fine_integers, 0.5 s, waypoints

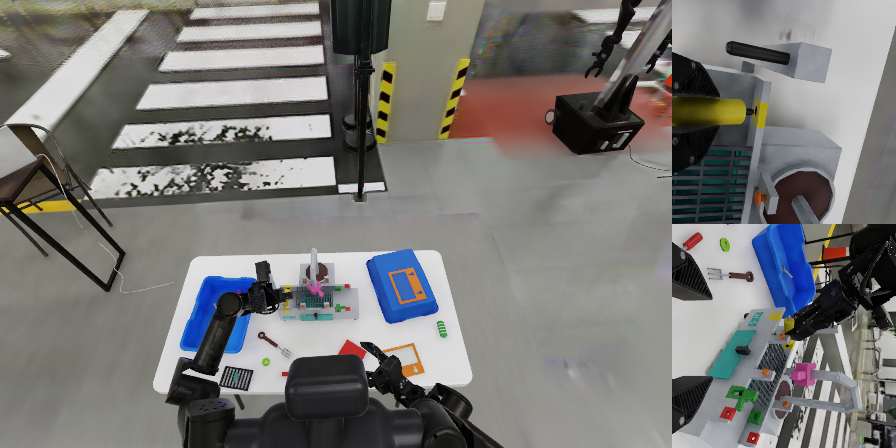R 276 -91 205, 70 62 -35, 67 -74 1, 64. L 525 160 131, 44 -20 -88, 6 -97 25, 24. Camera -77 -35 1304, 64 -1 -77, -5 -100 -2
27650,-9136,20505,-21442,-8365,-14869,6380,52526,15986,13122,28337,1722,6423,2374

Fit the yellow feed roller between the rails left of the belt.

27691,-9145,20534,-21391,-8302,-14925,6293,53146,15969,12527,28222,1661,6883,0
